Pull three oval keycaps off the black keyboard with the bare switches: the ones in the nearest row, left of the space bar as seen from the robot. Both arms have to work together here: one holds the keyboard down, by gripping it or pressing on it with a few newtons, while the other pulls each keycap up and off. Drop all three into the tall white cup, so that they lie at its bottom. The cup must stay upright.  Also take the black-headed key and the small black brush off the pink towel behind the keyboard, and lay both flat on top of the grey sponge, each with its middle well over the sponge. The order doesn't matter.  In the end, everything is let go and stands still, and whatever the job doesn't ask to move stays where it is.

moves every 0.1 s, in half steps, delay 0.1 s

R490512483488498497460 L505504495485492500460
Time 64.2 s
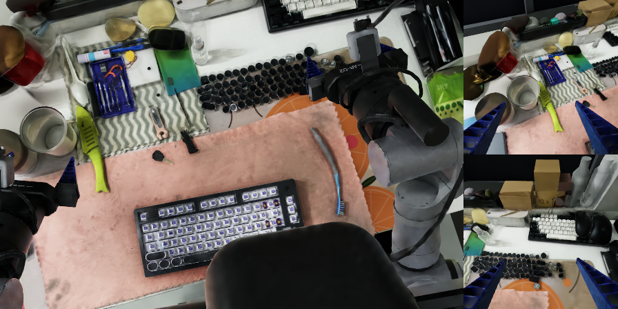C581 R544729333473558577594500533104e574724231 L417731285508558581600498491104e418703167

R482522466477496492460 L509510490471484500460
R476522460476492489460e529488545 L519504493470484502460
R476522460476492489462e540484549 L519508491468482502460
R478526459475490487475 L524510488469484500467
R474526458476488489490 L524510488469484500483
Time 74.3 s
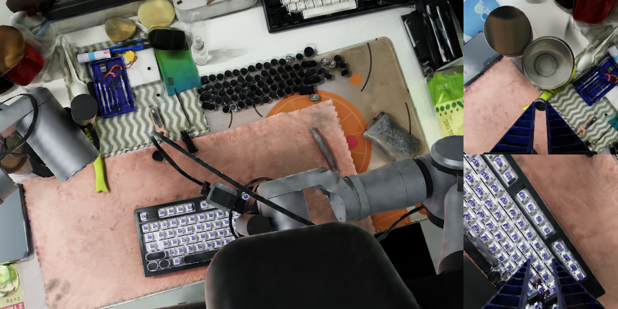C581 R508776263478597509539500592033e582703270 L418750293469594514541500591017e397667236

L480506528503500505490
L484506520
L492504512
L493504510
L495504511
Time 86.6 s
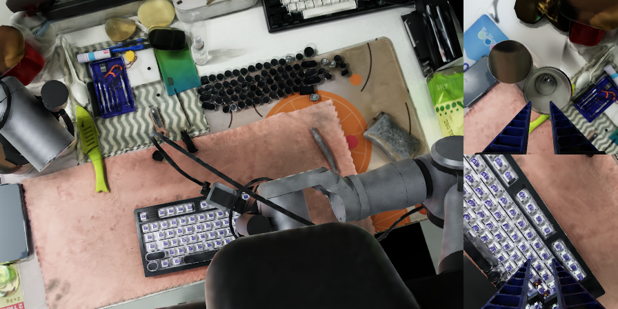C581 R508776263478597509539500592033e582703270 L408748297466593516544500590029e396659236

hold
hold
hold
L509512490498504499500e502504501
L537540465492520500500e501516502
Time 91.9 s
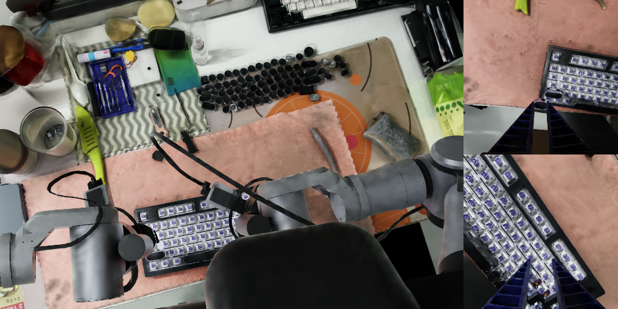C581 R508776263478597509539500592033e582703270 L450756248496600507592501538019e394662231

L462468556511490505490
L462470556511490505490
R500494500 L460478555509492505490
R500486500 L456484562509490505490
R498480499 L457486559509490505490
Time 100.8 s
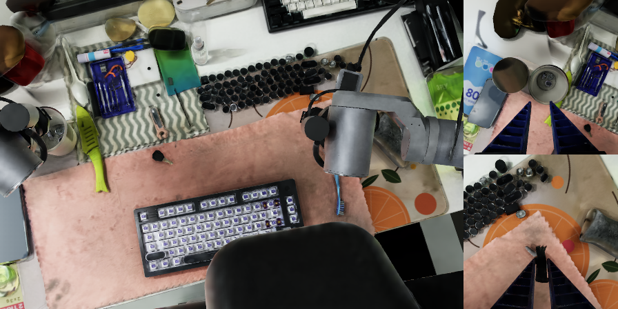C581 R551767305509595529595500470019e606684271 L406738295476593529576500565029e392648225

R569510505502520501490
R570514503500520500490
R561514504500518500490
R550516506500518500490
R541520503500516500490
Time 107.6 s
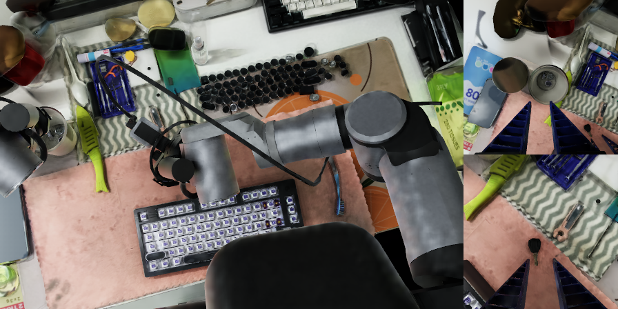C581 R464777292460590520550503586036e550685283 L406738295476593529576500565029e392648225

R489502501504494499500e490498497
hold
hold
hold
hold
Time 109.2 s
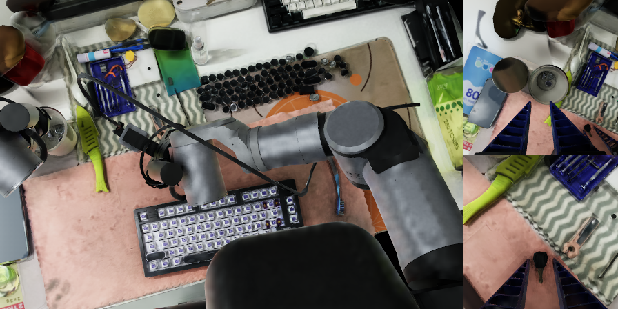C581 R460782293460589521546500589036e544687280 L406738295476593529576500565029e392648225

R501506498
R501504498
hold
hold
hold
R498500499500500500464
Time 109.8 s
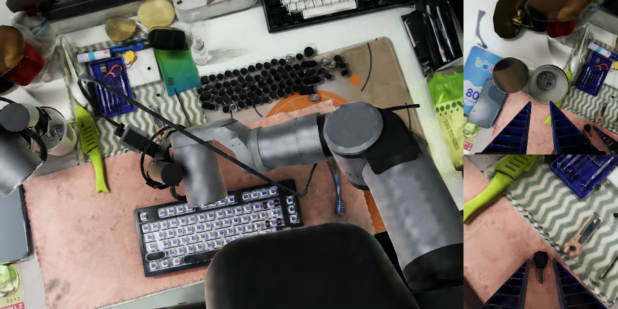C581 R460783293460589521546500589036e544688280 L406738295476593529576500565029e392648225

R500500500500500500464
R500500500500500500479
R500500500500500500479
R500500500500500500479
R500488500
R500476500
R522442504499516502490
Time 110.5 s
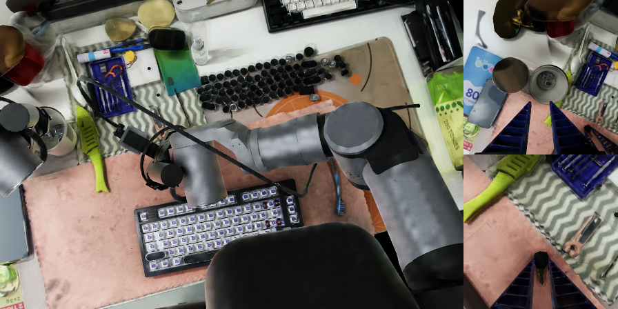C581 R460781292460589521545500589022e546686281 L406738295476593529576500565029e392648225

R544416506499530502490
R555432505500528500490
R558458500499522502490
R564472501500522500490
R566484500500522500490
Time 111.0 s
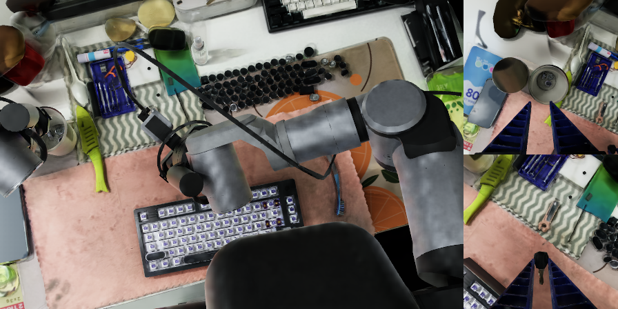C581 R476767294467589530567500575021e557681286 L406738295476593529576500565029e392648225

R566492500499522502490
R572496501500524500490
R540498499500512500490
R540500499500512500490
R560500502500520500490
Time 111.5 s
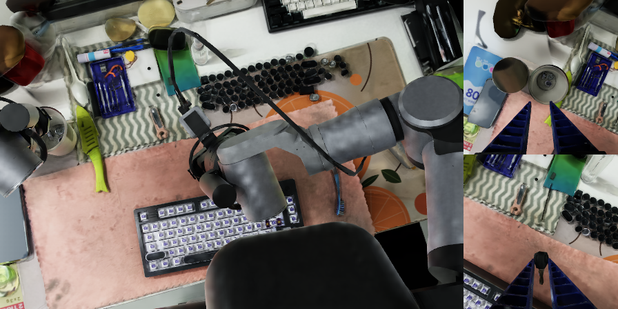C581 R489765295471589536578500562021e568681287 L406738295476593529576500565029e392648225

R576502502498524499490
R542500499498514499490
R541500501500514500490
R558498501499520502490
R576500502500524500490
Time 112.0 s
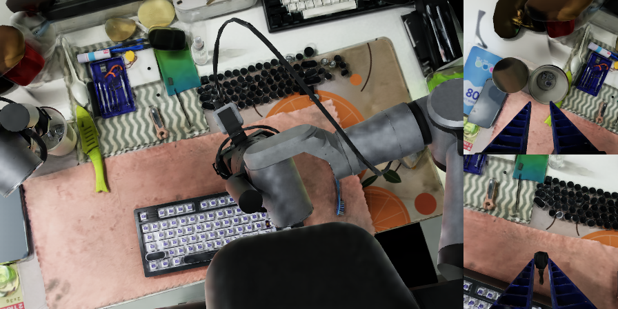C581 R505766296478589540588500547021e578681285 L406738295476593529576500565029e392648225

R542500499500514500490
R542500499498512499490
R560500502500520500490
R573500506500524500490
R540500499498514499490
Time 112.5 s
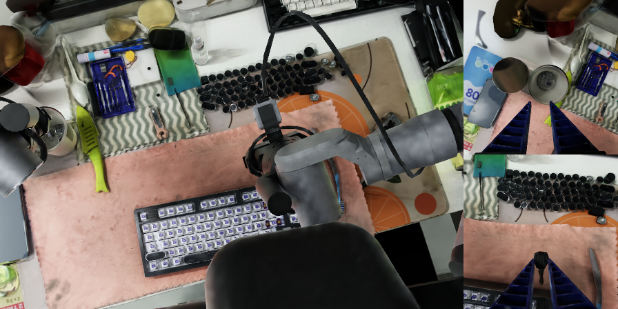C581 R521766297486589543595500531021e589680283 L406738295476593529576500565029e392648225

R541498503500514500490
R558498501499520502490
R576500504500524500490
R541500501500514500490
R541500501500514500490
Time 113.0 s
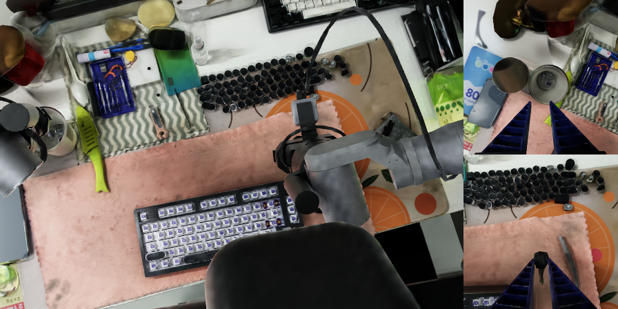C581 R533766298492589544598500517021e598678279 L406738295476593529576500565029e392648225

R559498504500520500490
R574500504500524500490
R539498502499514502490
R541500501500514500490
R557498503500522500490
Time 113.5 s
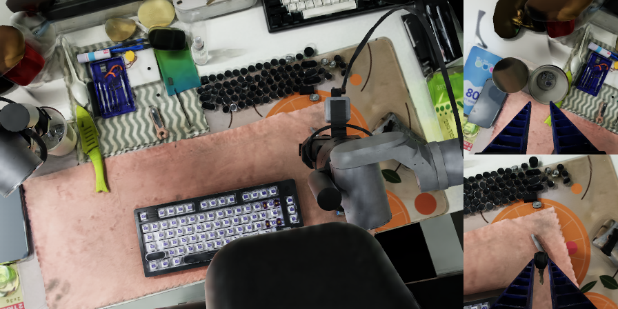C581 R546766298499589545600500502021e606675275 L406738295476593529576500565029e392648225

R574500504500524500490
R539498501500514500490
R541502501500514500490
R557504503499520502490
R578504505500526500490
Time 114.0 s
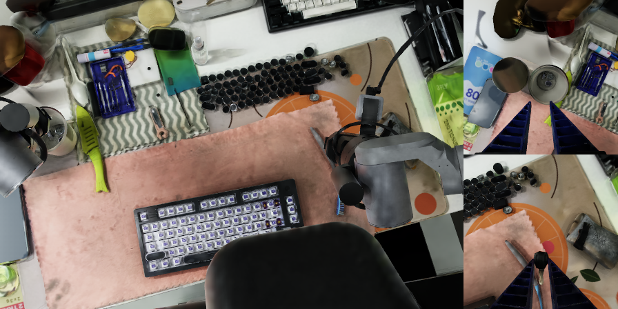C581 R562766299507589545599500483021e614671269 L406738295476593529576500565029e392648225

R543502504500516500490
R541508503500516500490
R557514503500524500490
R565516504501524498490
R549518503500522500490
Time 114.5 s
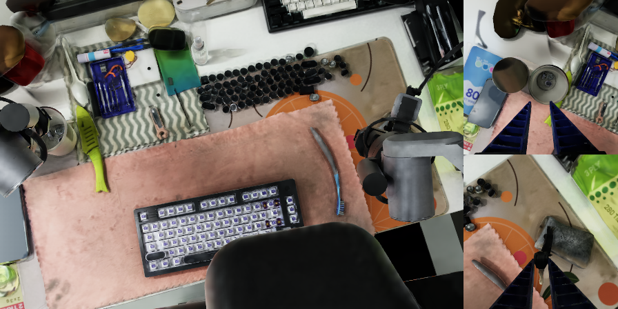C581 R575768300515589543594500467021e619667264 L406738295476593529576500565029e392648225

R538520504500522500490
R532518503500518500490
R525516501500514500490
R514508502500510500490
R510508503
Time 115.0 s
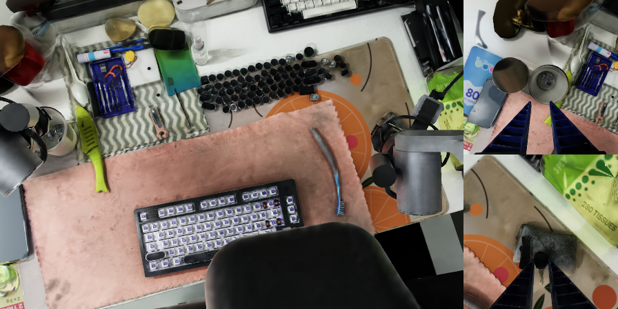C581 R584773300522589540588500452021e620668262 L406738295476593528576500565029e392648225

R508512502
R510512501
R509512498
R508510500
R508510500
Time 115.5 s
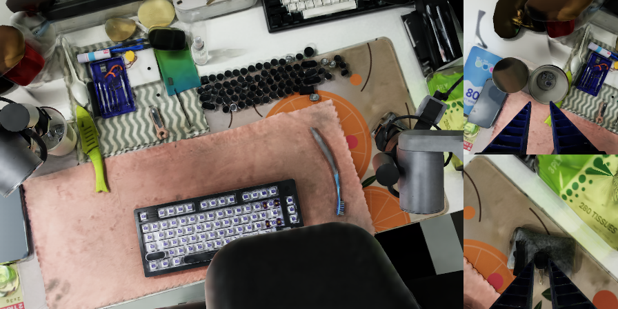C581 R586775301522589540587500452021e621668262 L406738295476593528576500565029e392648225

R508510500
R504508499
R502504499
hold
hold
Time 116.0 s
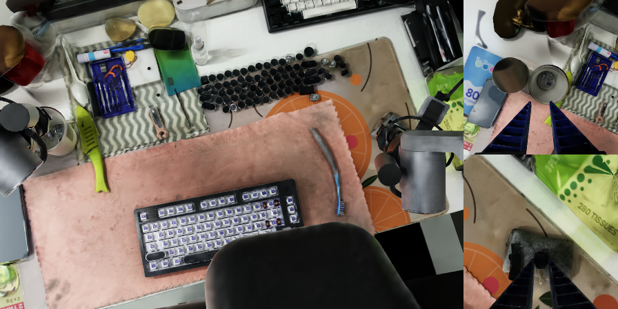C581 R587777301522589540587500451021e621669262 L406738295476593528576500565029e392648225

R498498499
R496494501
R496494501
R498496501
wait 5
R499498502500500500514
R499496502500500500509
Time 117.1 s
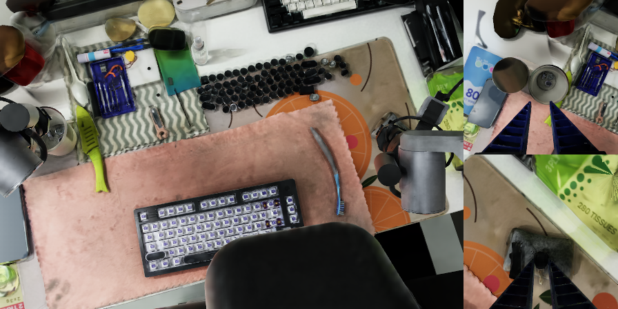C581 R587776301522589540587500451023e621668262 L406738295476593528576500565029e392648225

R499498502500500500507
hold
R500482500
R500464500
R492432492
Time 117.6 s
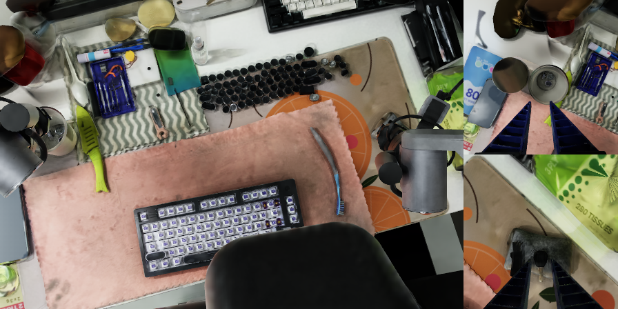C581 R587772301522589539587500451030e621666261 L406738295476593528576500565029e392648225

R485410479
R487442488
R492482500
hold
hold
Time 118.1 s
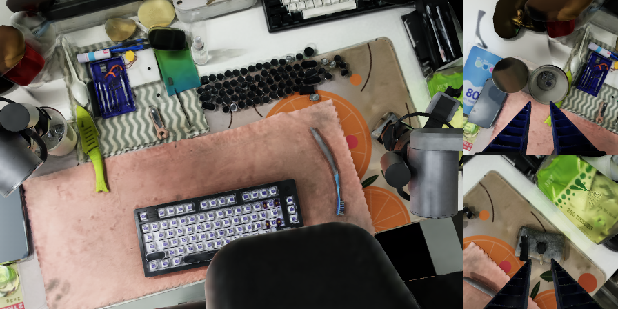C581 R585761298522589540587500452030e623659260 L406738295476593528576500565029e392648225

hold
hold
hold
hold
hold
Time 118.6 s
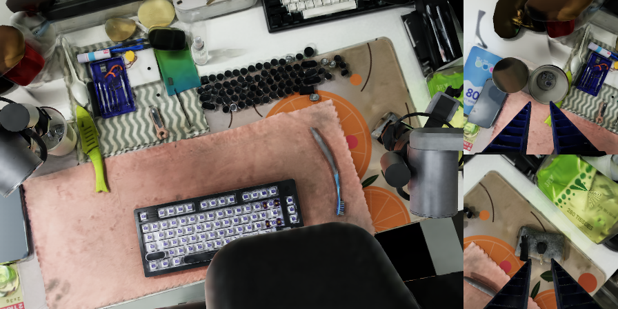C581 R585761298522589540587500452030e623659260 L406738295476593528576500565029e392648225

hold
hold
hold
hold
hold
